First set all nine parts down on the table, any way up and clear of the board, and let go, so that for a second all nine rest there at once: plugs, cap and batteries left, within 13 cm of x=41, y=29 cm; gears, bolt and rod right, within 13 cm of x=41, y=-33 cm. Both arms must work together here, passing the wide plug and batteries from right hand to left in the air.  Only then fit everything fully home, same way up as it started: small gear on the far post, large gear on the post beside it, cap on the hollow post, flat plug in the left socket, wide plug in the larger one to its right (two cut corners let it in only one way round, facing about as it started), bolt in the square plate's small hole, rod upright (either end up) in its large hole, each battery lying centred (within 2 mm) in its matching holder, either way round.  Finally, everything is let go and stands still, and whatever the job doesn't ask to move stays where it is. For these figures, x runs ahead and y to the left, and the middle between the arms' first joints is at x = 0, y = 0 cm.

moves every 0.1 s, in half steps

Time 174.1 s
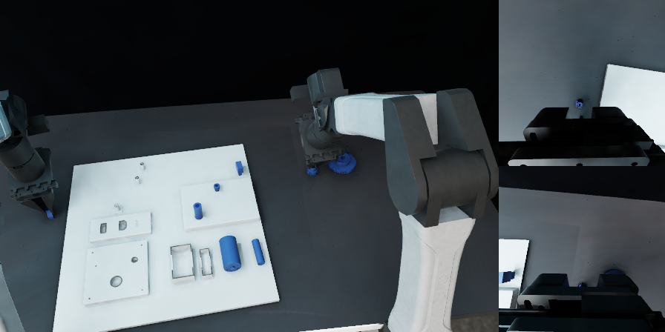C550 R533672402490586551598500519013 L399672371494598518594500533007

R500494500499500498519 L500486500499498498519
R500494500499500498518 L500486500500498500518
R500494500 L500486500
R500494500 L500486500
R500494500 L500486500
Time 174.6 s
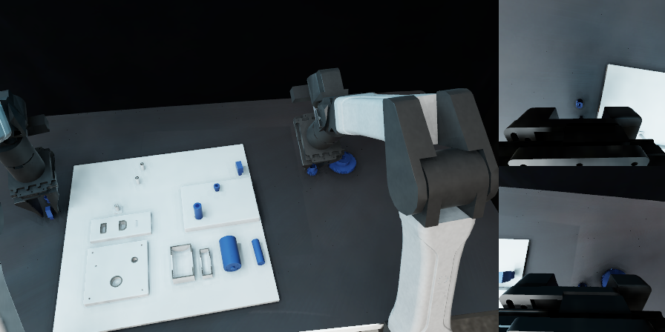C550 R533672402490586551598500519030 L399672371494598518594500533027

R501478502 L502476499
R500464504503500501500 L502468499
R489432505 L508436502500500500500
R479402508507500500500 L515406505
R462392507508498502500 L526386508504498500500
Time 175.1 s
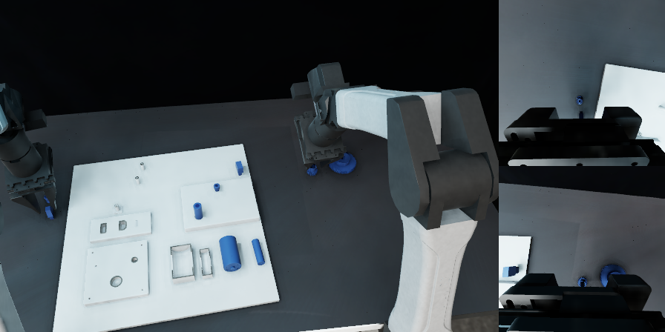C550 R533667401491587548598500519030 L399667371495599516594500533027

R447398502508494502500 L537382503503494501500
R424436483500486500500 L552398496499482498500
R411470470493482500500 L558412495496468498500
R388490459488474496500 L563436492494446494500
R368500454485468495500 L565454491490430492500
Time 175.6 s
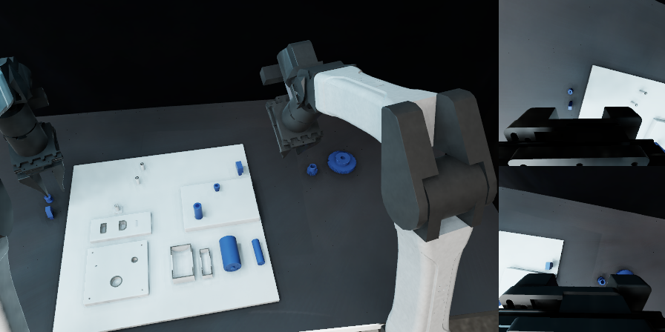C550 R519657398485587546595500531030 L406657373495599514591498542027

R351510453484464493500 L575468492486412490500
R346524452482462490500 L582476496484400486500
R364534450479464489500 L590486501484392482500
R379532452481468488500 L593496502484386477500
R414524464484478489500 L586502503485392476500
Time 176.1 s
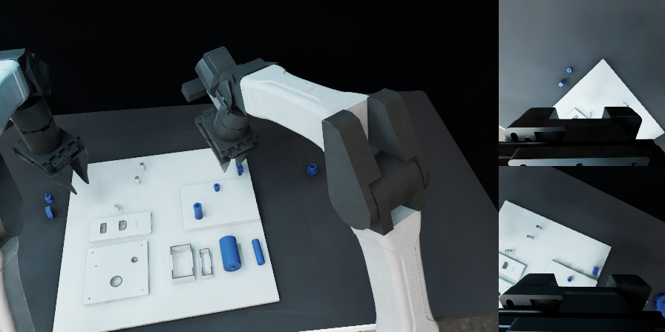C550 R486658388477591534583500556030 L420654373498600504550498587027

R441520473489482490500 L585504501487400475500
R471516483491490494500 L572500498491420477500
R489518490494494494500 L558488502496438482500
R493516497495498496500 L539474509504458488500
R491516501 L526464515510474494500
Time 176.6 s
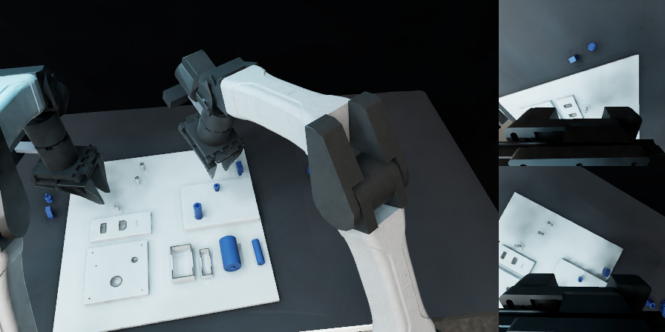C550 R482658385478593529580500560030 L429659371507600494512505599027

R489516502 L518462515511484495500
R488516503 L516462514512490497500
R489514502 L515464512512494497500
R493508500 L515464512512496497500
R494502499 L514468510511498498500
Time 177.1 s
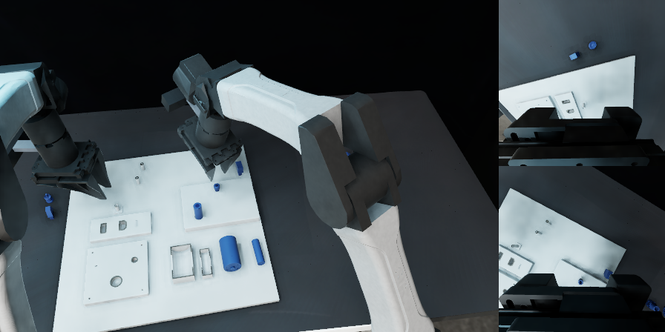C550 R481661386479594528580500561030 L430656372508600498507502600027

R496498500 L509480506506498499500
R496496500 L504494502
R498496501
L498504501
L498504501
L498504501
L497504499
L498504501
L498504501
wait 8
R500514500499500498500
R500528500496500498500
R500538500495500496500
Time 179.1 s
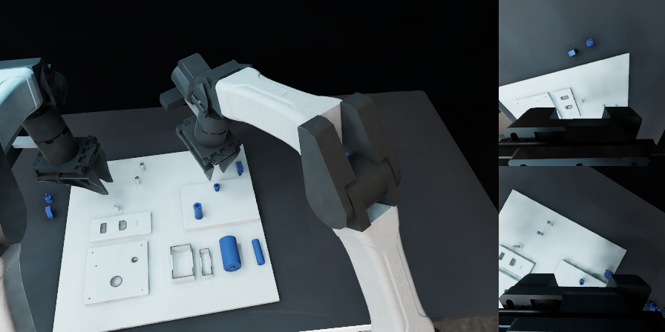C550 R481661386479594528579500561030 L431654373508600500506500600027

R499546498494498494500
R497546499494498494500
R498540501
R497532502
R495530503499500498500
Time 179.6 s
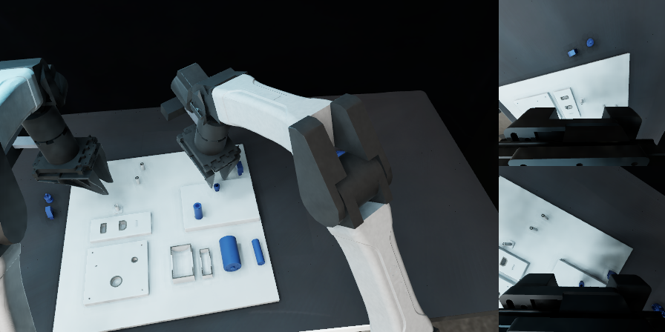C550 R481666385481595525579500561030 L431654373508600500506500600027

R495534503
R495536503496500498500
R496532505
R496524505
R494514506
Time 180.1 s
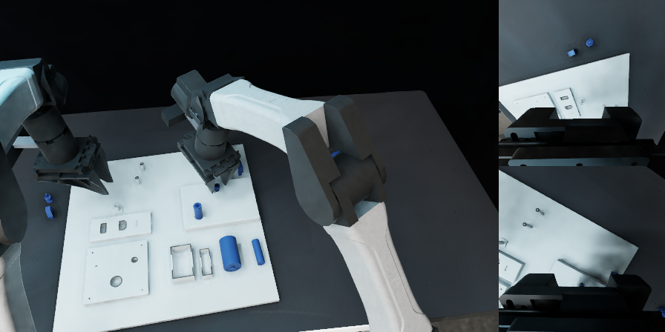C550 R481670385483596523579500561030 L431654373508600500506500600027

R493508507
R493508507
R493508507
R493508507
R494506506
R494502506
R496498505
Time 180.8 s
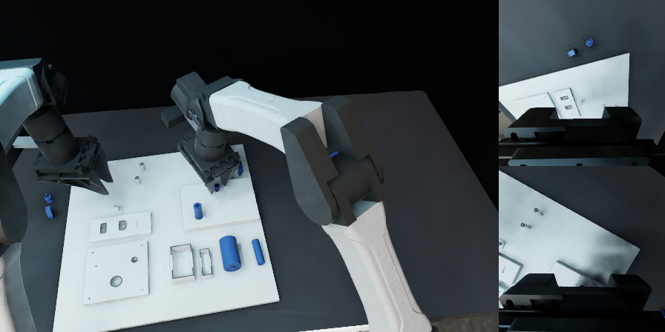C550 R481671385483596523579500561030 L431654373508600500506500600027

R497498502
hold
hold
hold
R500498500500500500470
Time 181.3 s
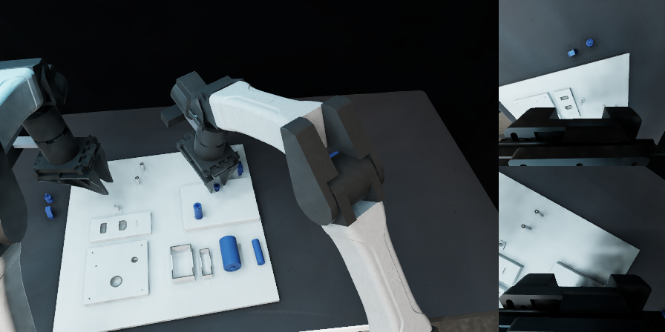C550 R481671385482596523579500561030 L431654373508600500506500600027

R500498500500500500470
R500498500500500500484
R500498500500500500491
R501498502500500500491
R501498502500500500491
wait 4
R501486502
R501472502
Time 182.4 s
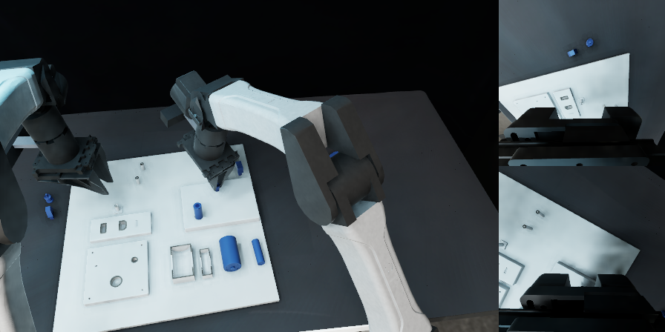C550 R481670385482596523579500561010 L431654373508600500506500600027

R503456501
R504448500
R510442501
R521440496
R540450489495504496491
